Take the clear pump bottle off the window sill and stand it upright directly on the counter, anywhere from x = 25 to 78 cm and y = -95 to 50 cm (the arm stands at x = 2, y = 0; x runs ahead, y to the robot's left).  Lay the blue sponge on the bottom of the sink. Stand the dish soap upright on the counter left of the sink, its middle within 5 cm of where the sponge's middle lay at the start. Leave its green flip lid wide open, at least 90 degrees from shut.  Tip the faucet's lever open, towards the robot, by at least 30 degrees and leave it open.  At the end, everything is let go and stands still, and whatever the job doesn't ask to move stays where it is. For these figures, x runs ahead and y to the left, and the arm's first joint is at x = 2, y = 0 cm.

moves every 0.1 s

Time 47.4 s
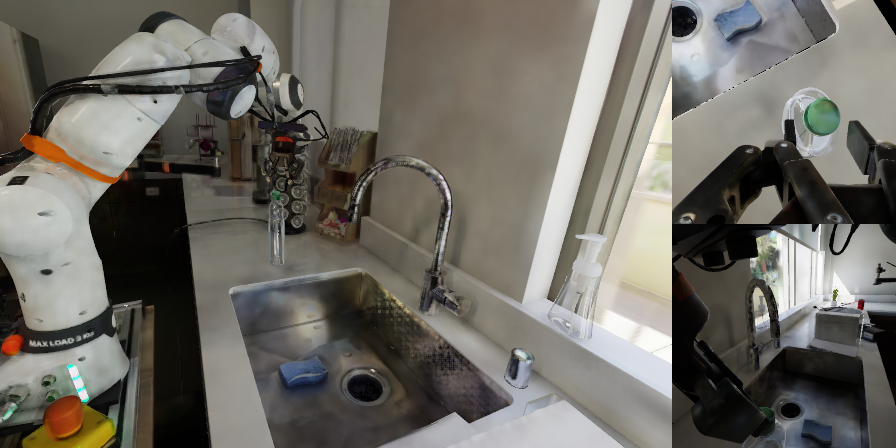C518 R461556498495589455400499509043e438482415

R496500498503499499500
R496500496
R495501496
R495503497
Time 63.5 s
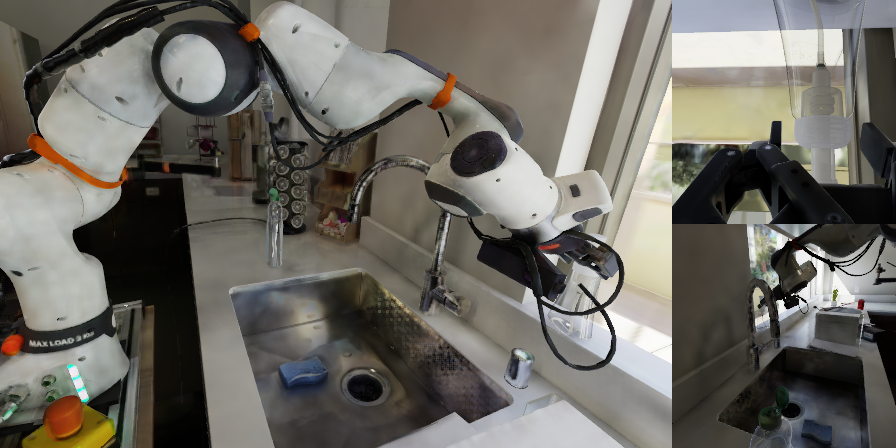C518 R616556383579554529466500594061e459487375

hold
hold
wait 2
R500499500500500500460
R500500500500500500460
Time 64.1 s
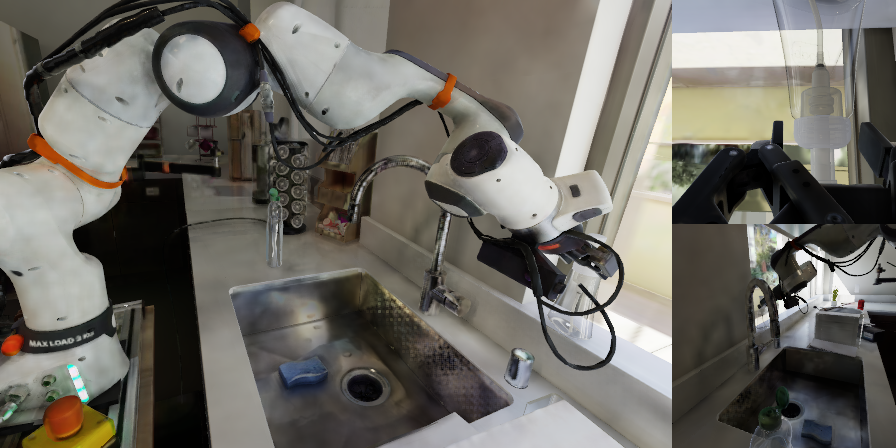C518 R616556383579554529466500594054e459488375

R500500500500500500460
R500500500500500500460
R500500500500500500460
R500500500500500500462
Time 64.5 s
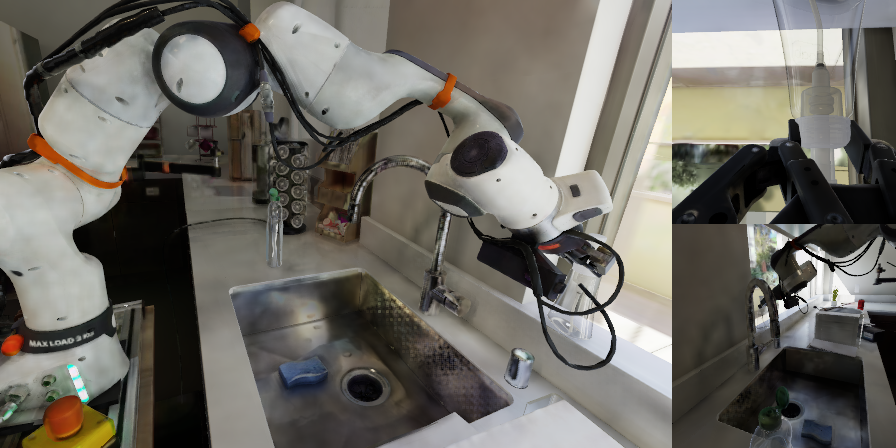C518 R616556383579554529466500594038e459488375

R500500500500500500462
R500500500500500500462
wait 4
R497493499
R495485498
R486480494
R476475490
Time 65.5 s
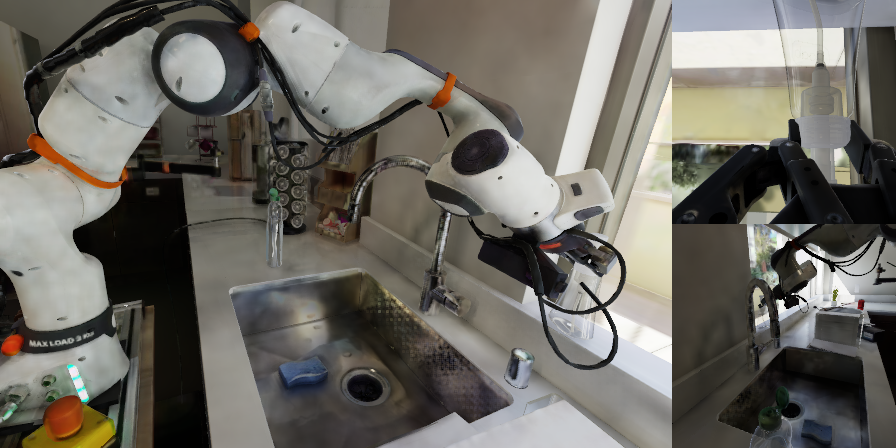C518 R616555382579554528466500594038e459487375

R469476488
R464478488
R469483492
R474487497
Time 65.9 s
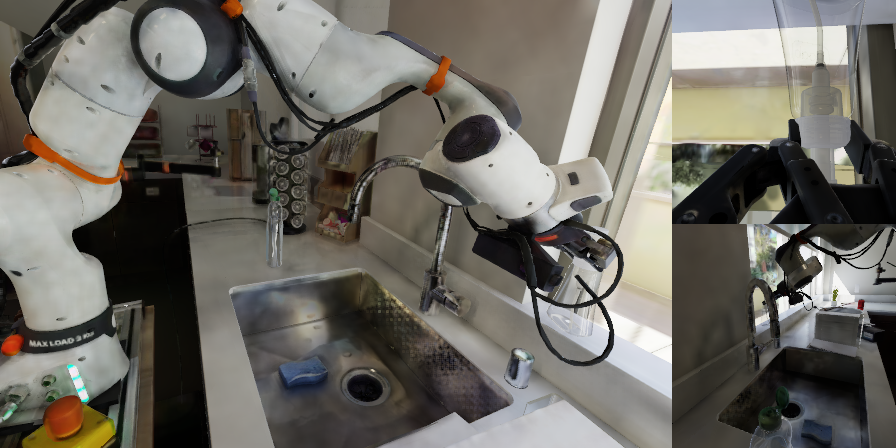C518 R611552378579555527468499595038e455482373

R480490501
R484492503
R486492503
R488491503
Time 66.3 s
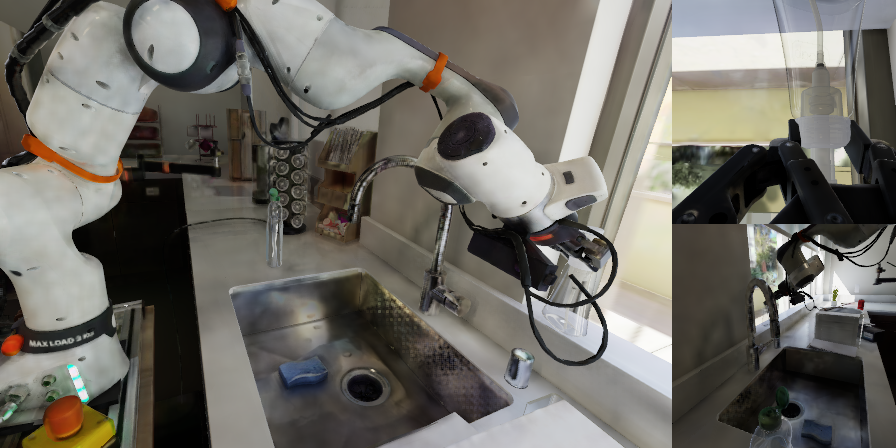C518 R609552378579555528467499594038e453480373

R489490502
R492492501
R495495500
hold
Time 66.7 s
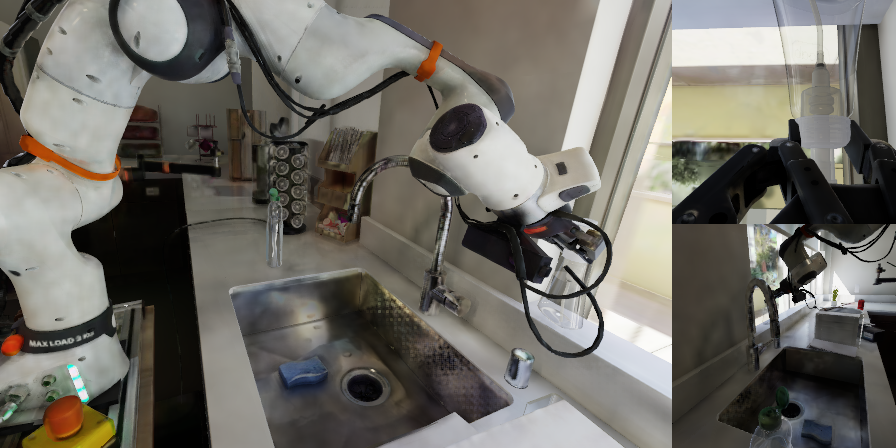C518 R607549379579554529466500594038e451478372

R501503500
R502504500
R503503500
R504501500
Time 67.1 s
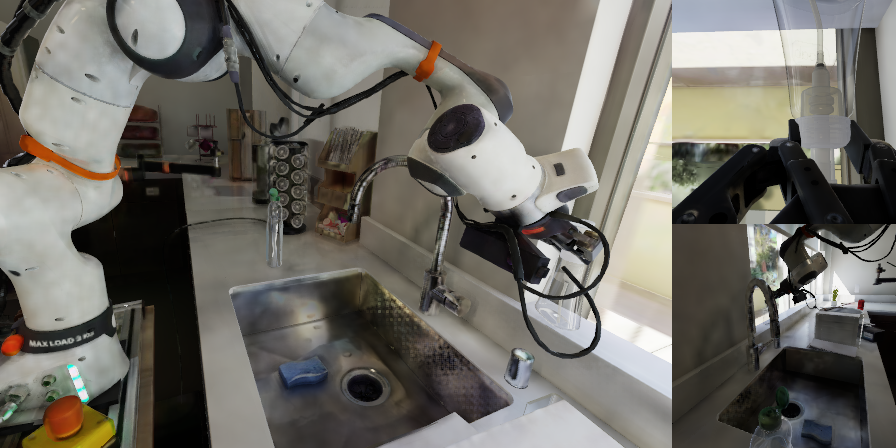C518 R606549379579555529465500594038e450477372

R504500499
R504500499
R504500499
R504500500
R504500499
R501500488500505500490
R498500477500508500490
R492500457500515500490
R486500441499521500490
R479505429498526500490
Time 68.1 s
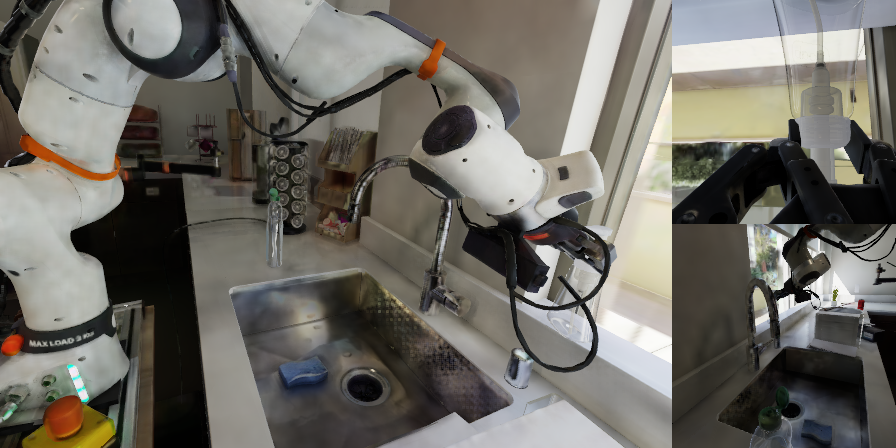C518 R605549367582553519479498598038e450477371

R472509423498528501490
R474525439498522501490
R480528462498514501490
R486544475498510501490
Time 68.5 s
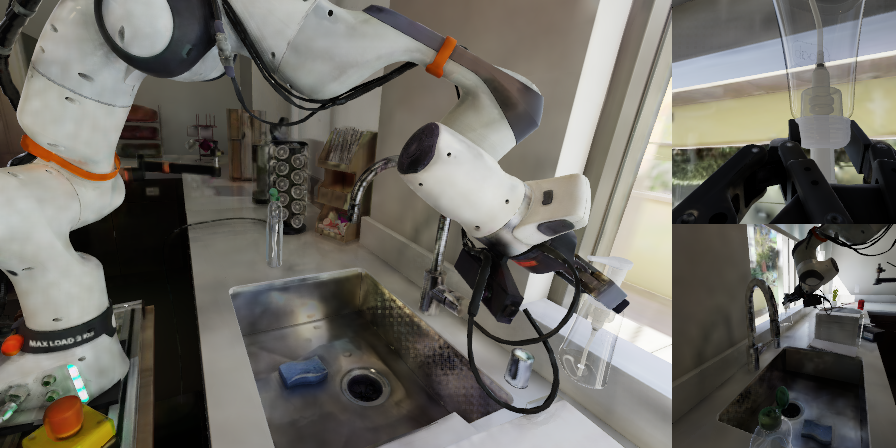C518 R599556350584553502499497600038e451478370

R495554485497506501490
R501564492496504501490
R505561498496501501490
R506554500496500501490
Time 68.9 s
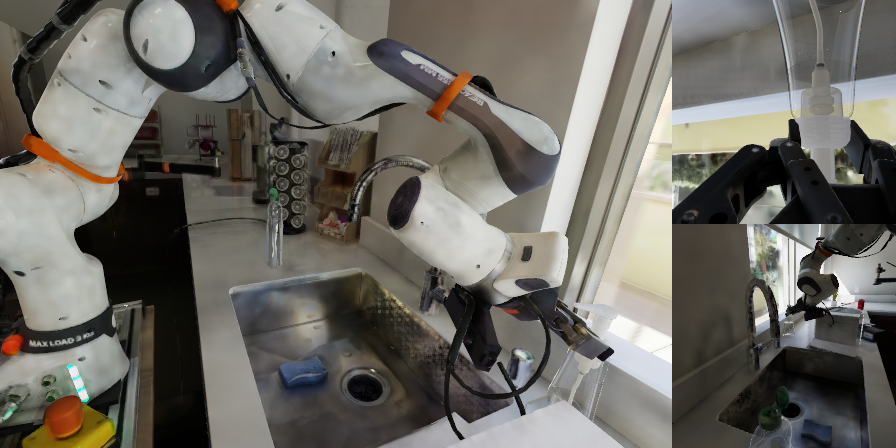C518 R597573348584554499503497600038e456483373

R505540499496500501490
R504528497497500500490
R503514496497501500490
R502504495497501500490e503505511
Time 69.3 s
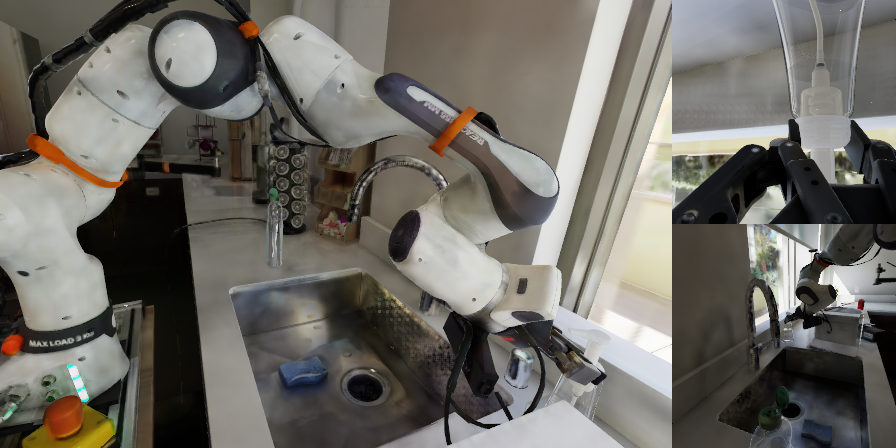C518 R599582349584554499503498600038e460488376

R499503495497501501490
R498503497
R498502498
R498502498
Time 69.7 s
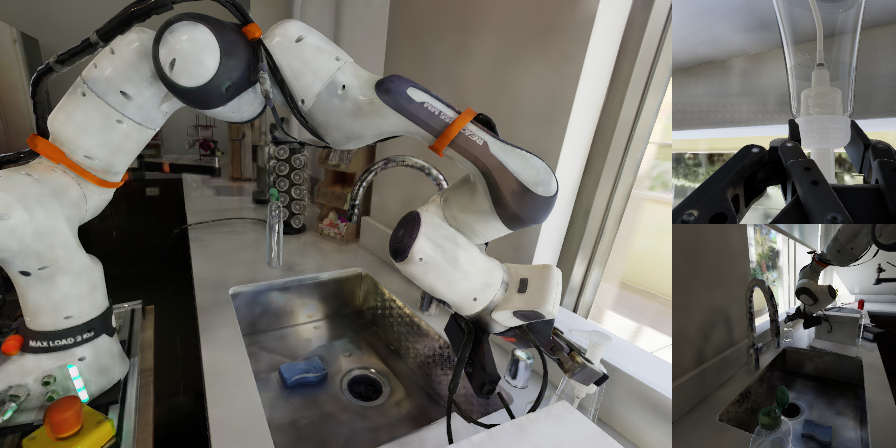C518 R599582348584554498502500600038e460489377

R498502498
R498502498
R498502499
R498502499
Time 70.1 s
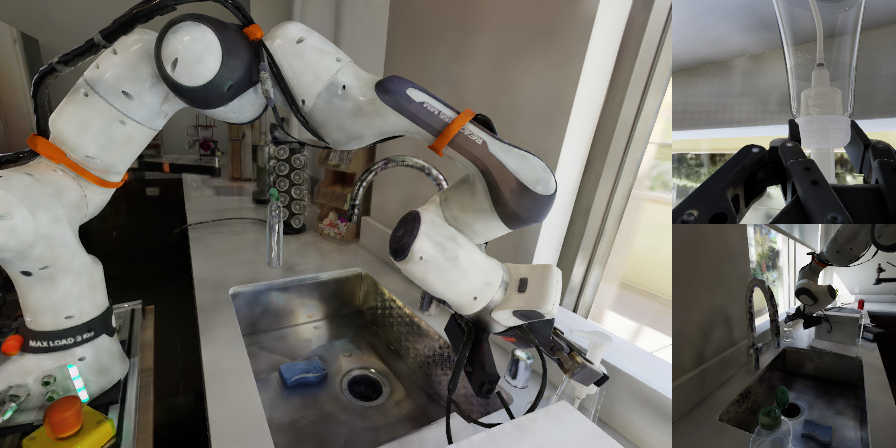C518 R599582348584554497503500600038e460489378

R498502499
R498502499
R498502499
R498502499
R498502499500500500524
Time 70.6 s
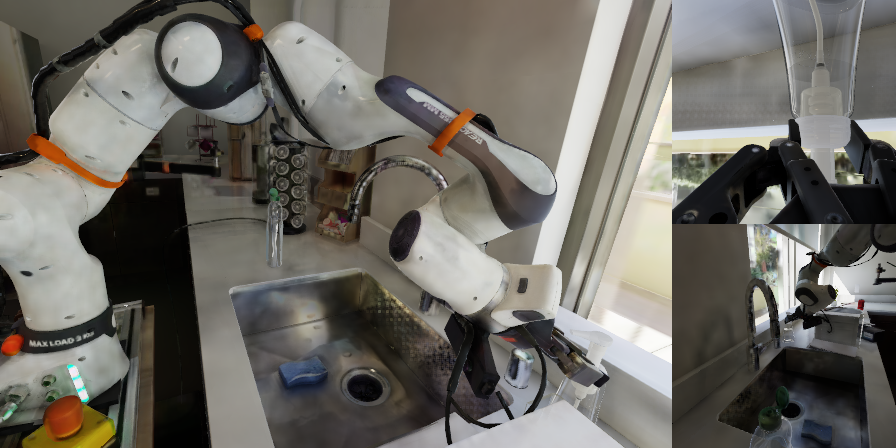C518 R599582348584554497503500600038e460489378

R498502500500500500524
R498502500500500500524
R498502501500500500518
R498501501500500500509
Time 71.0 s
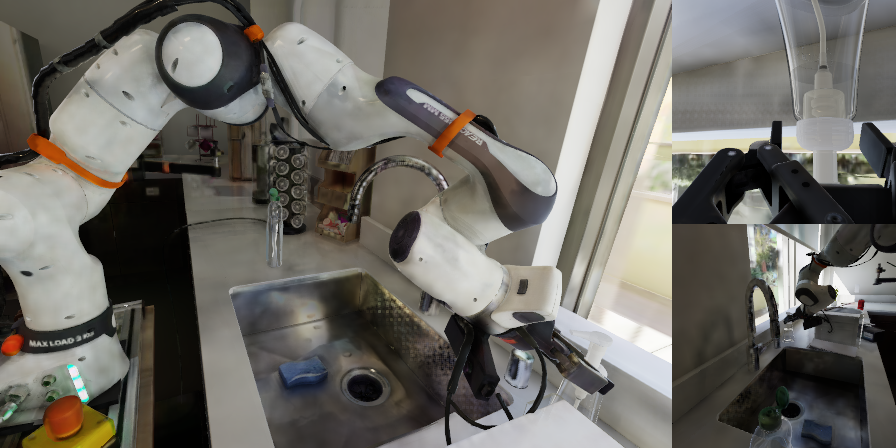C518 R599583347584554497504500600061e460489378

R498500502
R499500501
hold
hold
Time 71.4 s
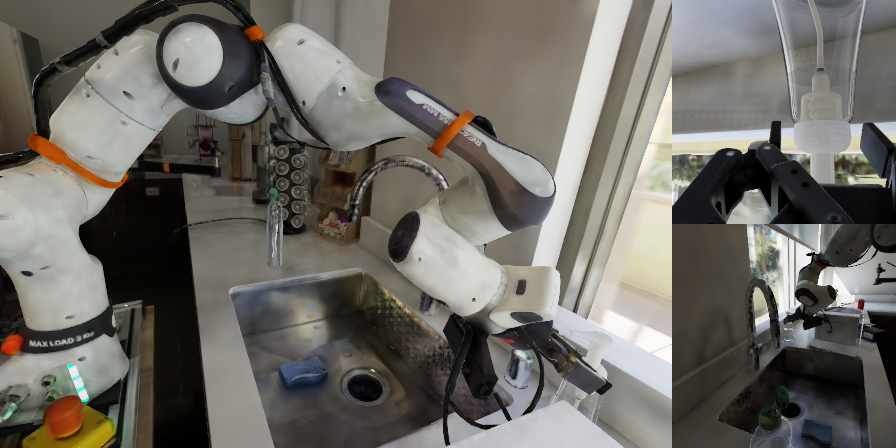C518 R598583348584554497504500600062e460489379

hold
hold
hold
R491493501500499500506
R482487501500499500506
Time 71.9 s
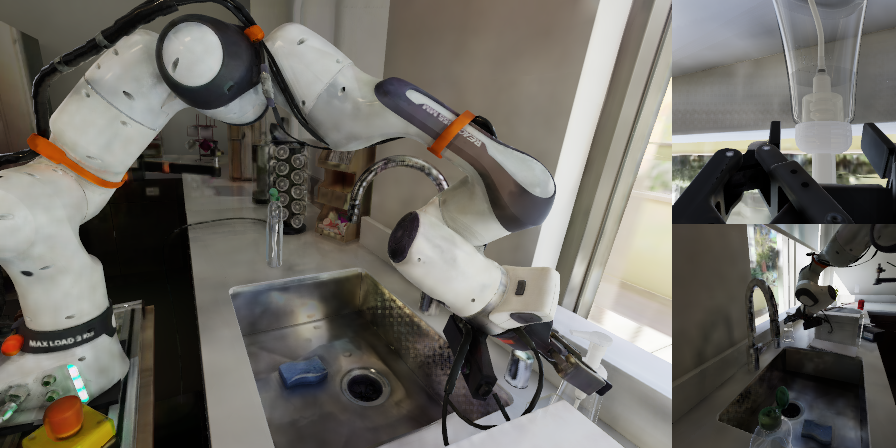C518 R598583347584555496504500600065e460488379

R470476502500499500514
R461465503500499499508
R458452505500499499515
R457444506500498499508
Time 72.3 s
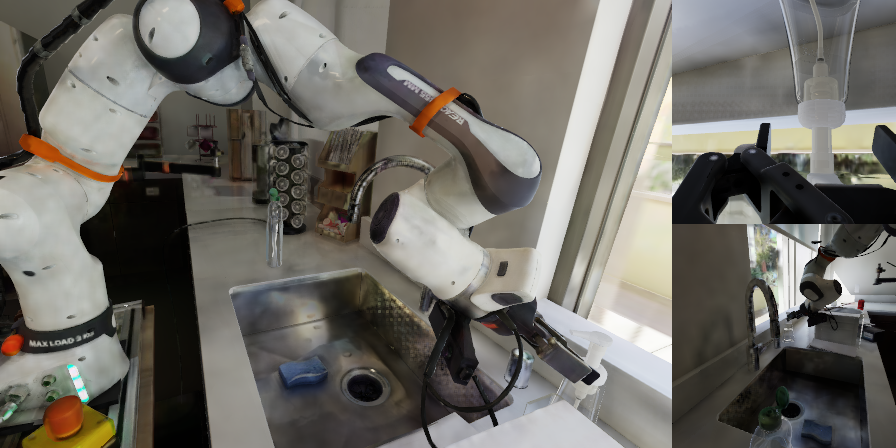C518 R590575347584554496505500600079e453481379

R461448506500498499512
R465455505500498500507
R474472504
R482485504
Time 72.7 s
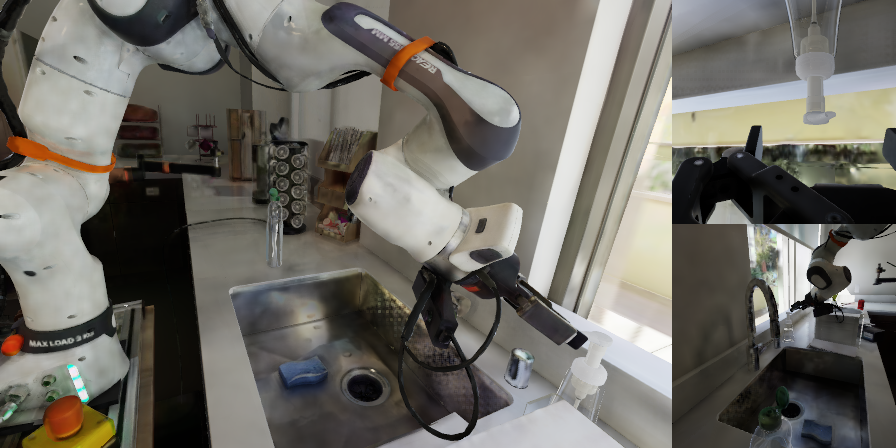C518 R583563347585553496505499600088e444471377

R489495505
R493500505
R496500505
R497498505
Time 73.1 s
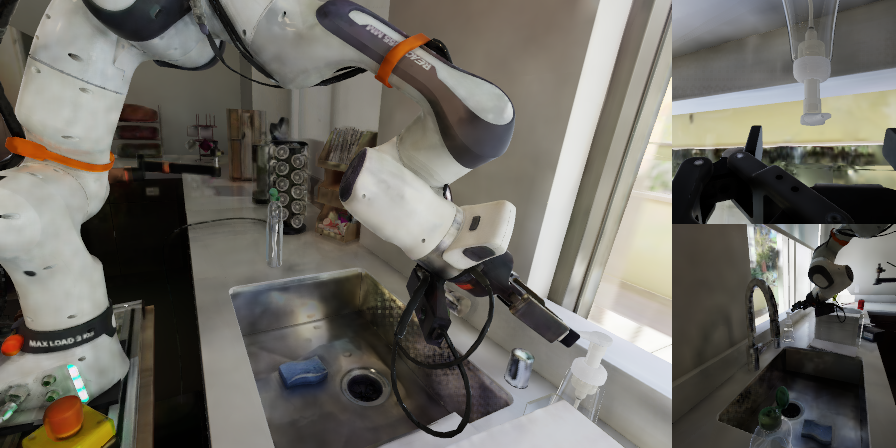C518 R581563348584554497504500600088e442470377

R498496503
R498496501
R498496498
R499498497
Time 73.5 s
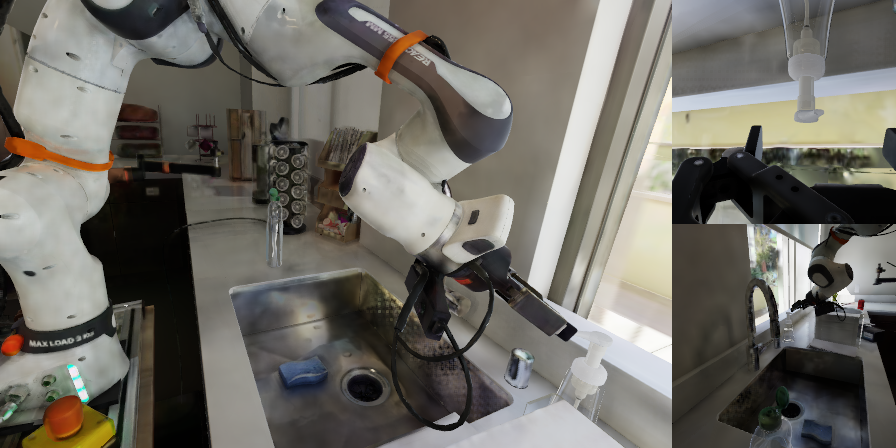C518 R581562349584554497503501600088e442470377

R500500497
hold
R501502501
R501502502
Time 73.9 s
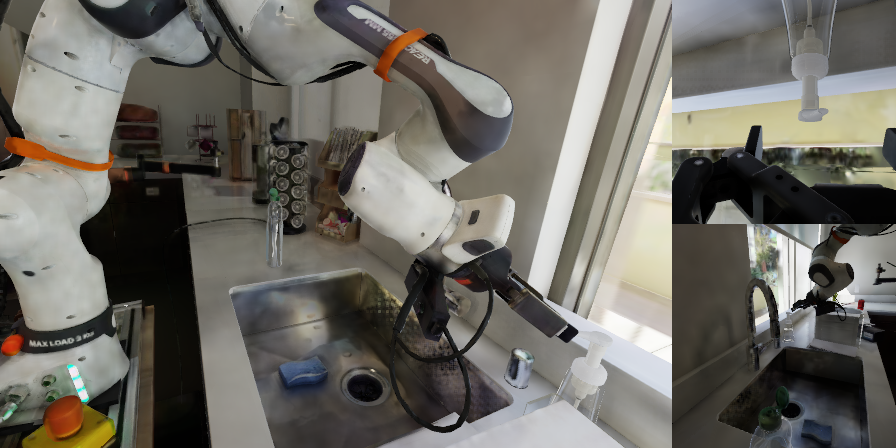C518 R580562348584554497503500600088e441469376

R501501501
hold
hold
hold
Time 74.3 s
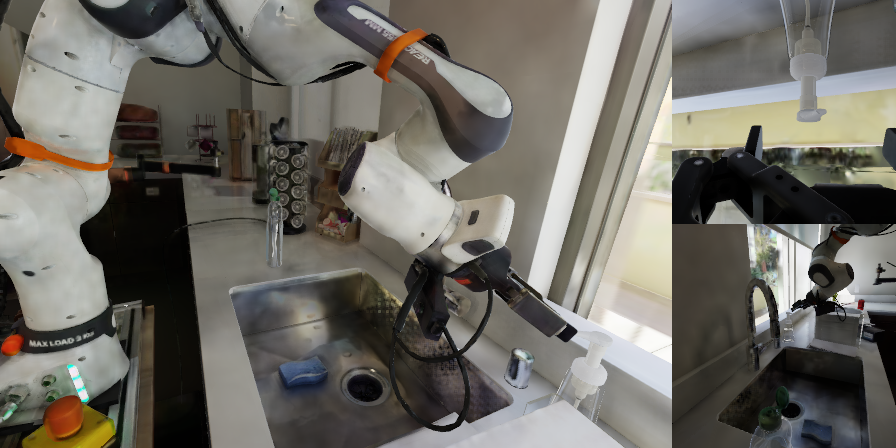C518 R580562348584554497503500600088e441469376

hold
hold
hold
hold
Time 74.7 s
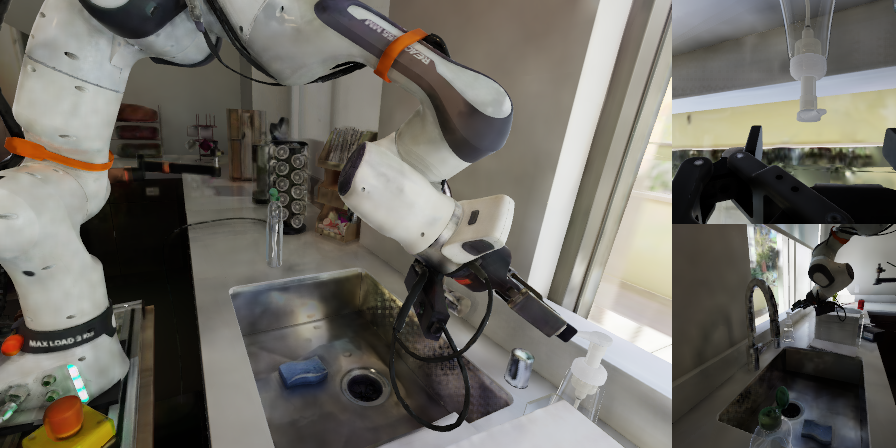C518 R580562348584554497503500600088e441469376

hold
hold
hold
hold
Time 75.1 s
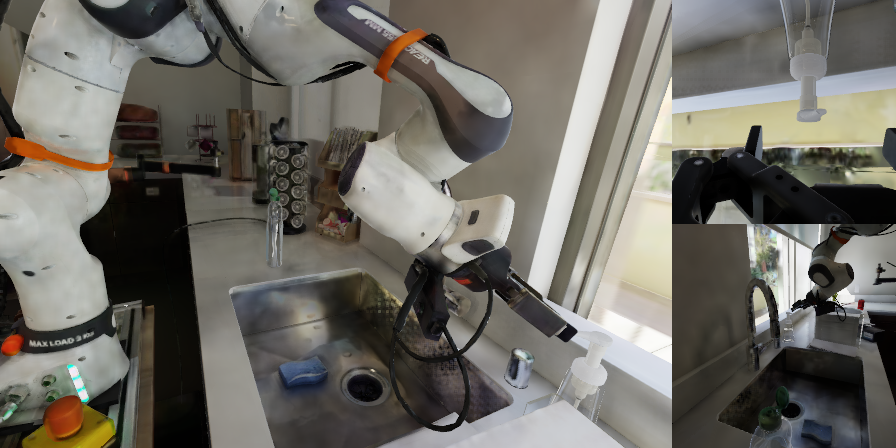C518 R580562348584554497503500600088e441469376

done
